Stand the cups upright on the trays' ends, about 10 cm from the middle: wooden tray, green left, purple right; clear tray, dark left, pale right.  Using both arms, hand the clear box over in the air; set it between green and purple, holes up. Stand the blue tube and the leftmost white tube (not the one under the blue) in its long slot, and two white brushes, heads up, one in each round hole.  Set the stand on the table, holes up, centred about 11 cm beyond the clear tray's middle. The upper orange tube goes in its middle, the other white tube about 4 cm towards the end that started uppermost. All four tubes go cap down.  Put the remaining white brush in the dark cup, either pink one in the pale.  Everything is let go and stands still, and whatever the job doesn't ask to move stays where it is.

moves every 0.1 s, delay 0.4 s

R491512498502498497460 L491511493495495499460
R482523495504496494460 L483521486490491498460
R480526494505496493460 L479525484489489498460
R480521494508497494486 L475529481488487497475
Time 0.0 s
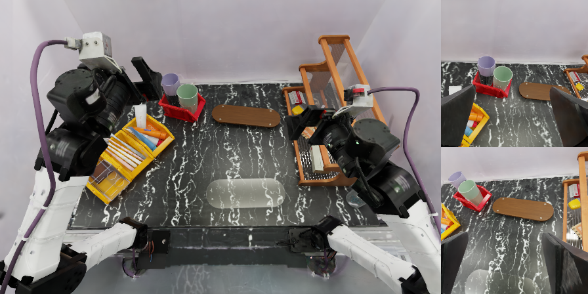C560 R552622342476514596594527519090 L451598357515505599597479487090

R483513497511500495490 L474533481487486497481
R482515497512500495500 L474536481486486497492
R480516497512499495500 L474539481485485497500
R481515498513499495500 L474540481485485497500
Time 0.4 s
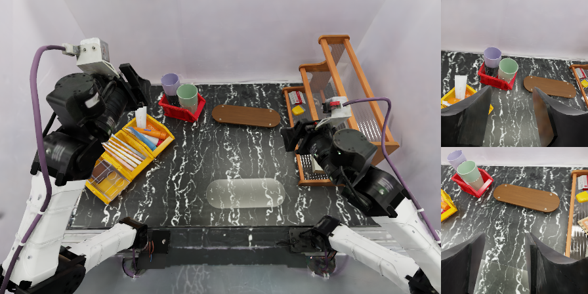C560 R544634340470519593595518527041 L446603353507513599597478495037

R480515498513499496500 L473542481485484497500
R486505499511500498500 L478532486489487498500
R486504499511501499500 L478532485489487498500
R485504499511500499500 L477533484489487498500
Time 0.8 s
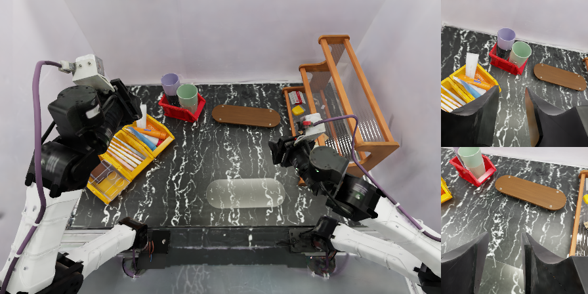C560 R535647337465517592594505535039 L440614347496527596597476511029

R479516497510499497500 L474540482487485497500
R485512498507499498500 L479532485490488498500
R486508499508500499500 L480531484490488498500
R486504499508500500500 L479532484490488498500
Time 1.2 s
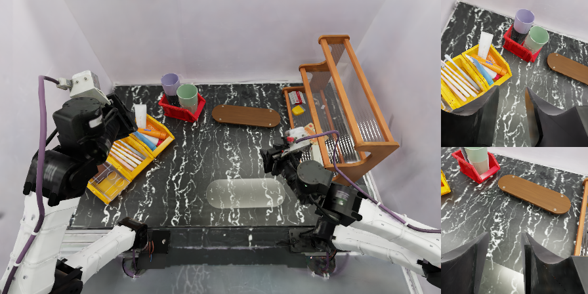C560 R531651336463511592593499538039 L435622342488535593595476521029

R482508497509498500500 L475539482489486498500
R486505497507499500500 L480531485491488498500
R487506498507499500500 L482531484491489498500
R487505497507499500500 L482531484490489498500
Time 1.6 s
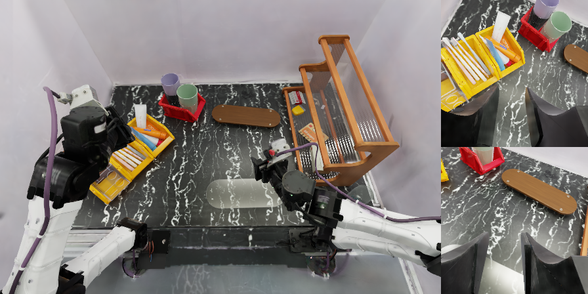C560 R525660335460511591591490541039 L429632338480545587592477533029

R484507496507498500500 L477539481488487498500
R487505497506499500500 L483531484490490498500
R487505497506499501500 L485532484491491497500
R487503497506499502500 L485533483491491497500
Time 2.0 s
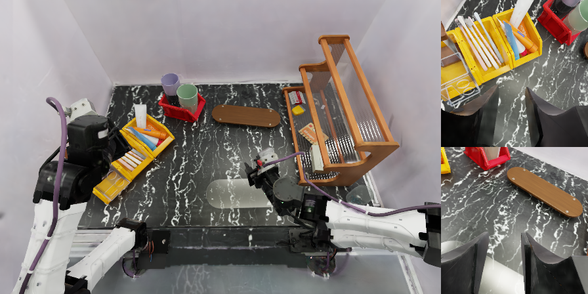C560 R520667334458509590588483543039 L423641334471554579587480545029

R485508496506498501500 L481540481489489497500
R488505497505499501500 L486530485491491497500
R488504497506499501500 L487530485491492497500
R486504497506498501500 L486531484490492497500
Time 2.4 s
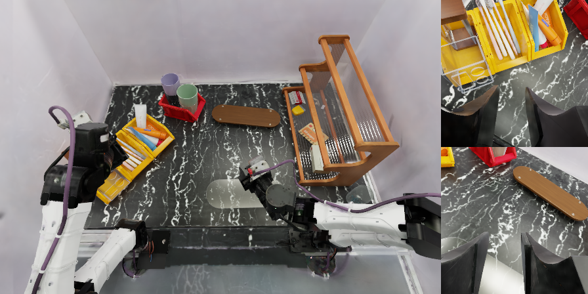C560 R516672332455509589586477546039 L417652329463562570581484557029

R484508496506498500500 L483538482489490497500
R484510495506497500500 L483538482488491497500
R485506495506498501500 L486533484490493498500
R487501496506498503500 L488526488492494499500
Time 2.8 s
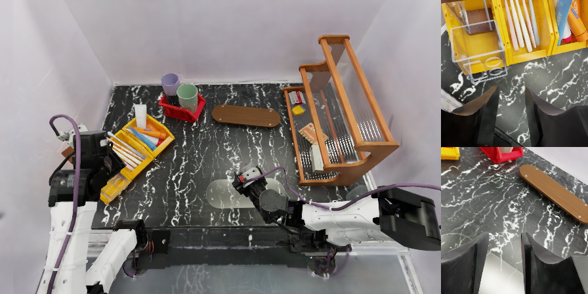C560 R511679331452508588583470548039 L411663324457570557572489568029

R491496498505499504500 L492517493495497500500
R494493499504500505500 L493513496497498500500
R495493498503500505500 L492511497497498500500
R495495498503500503500 L492512497497498500500
